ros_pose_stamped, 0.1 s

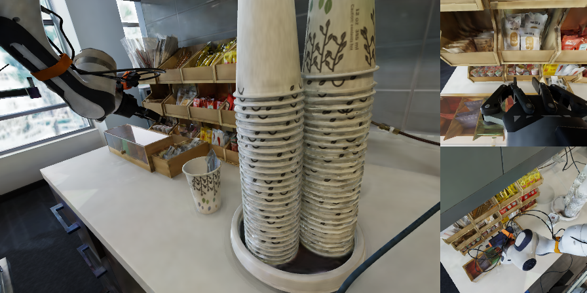R 628 201 141, 81 0 -59, -1 -100 -3, 47. Camera 209 -508 331, 66 65 -38, 66 -74 -11
pose: {position: {x: 0.6280, y: 0.2015, z: 0.1406}, orientation: {x: -0.891, y: 0.012, z: -0.453, w: 0.009}}
gripper: {position: 0.0468}

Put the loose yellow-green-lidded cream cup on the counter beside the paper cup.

pose: {position: {x: 0.6436, y: 0.2016, z: 0.1375}, orientation: {x: -0.888, y: 0.000, z: -0.460, w: 0.003}}
